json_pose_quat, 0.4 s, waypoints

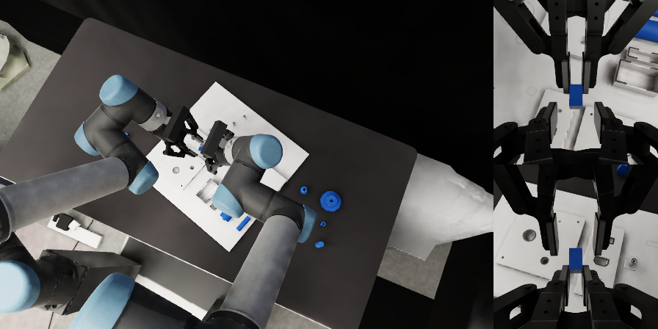R 500 -22 102, 0 57 -82, 100 0 0, 11. L 500 23 103, 0 -57 -82, -100 0 0, 35. Camera 269 -231 1130, 22 9 -97, 39 -92 0
{"right": {"position": [0.500, -0.022, 0.102], "rotation": [0.211, -0.676, -0.673, -0.213], "gripper": 0.011}, "left": {"position": [0.500, 0.023, 0.103], "rotation": [0.212, 0.675, -0.674, 0.214], "gripper": 0.035}}

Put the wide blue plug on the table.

{"right": {"rotation": [0.210, -0.675, -0.674, -0.214], "gripper": 0.000}, "left": {"position": [0.500, 0.023, 0.104], "rotation": [0.215, 0.671, -0.676, 0.217], "gripper": 0.000}}
